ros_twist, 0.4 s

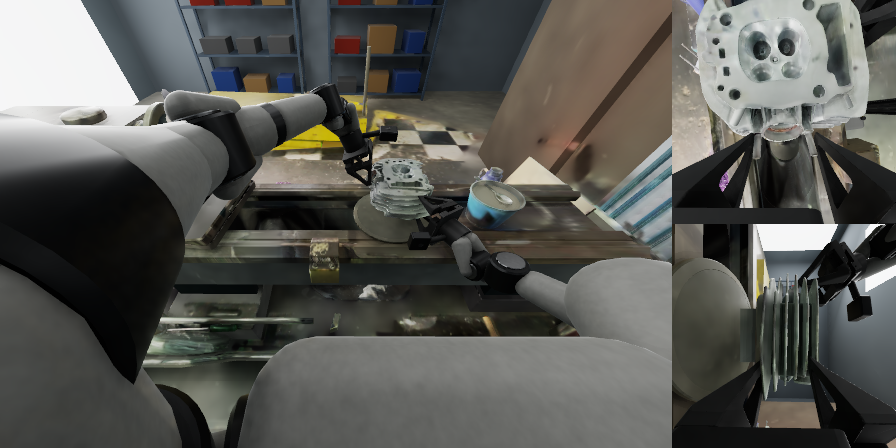R 513 -159 123, 88 48 -1, 1 0 100, 52. L 612 -29 155, -7 -44 -89, -99 14 1, 71. Base. Camera 64 59 518, 70 0 -72, 0 -100 0

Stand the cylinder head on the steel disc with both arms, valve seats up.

right_twist: {linear: {x: 0.002, y: -0.003, z: -0.048}, angular: {x: 0.00, y: -0.03, z: 0.00}}
right_gripper: {position: 0.012}
left_twist: {linear: {x: 0.002, y: -0.003, z: -0.047}, angular: {x: 0.00, y: -0.01, z: 0.00}}
left_gripper: {position: 0.030}
cmd_vel: {linear: {x: 0.000, y: 0.000}, angular: {z: 0.000}}
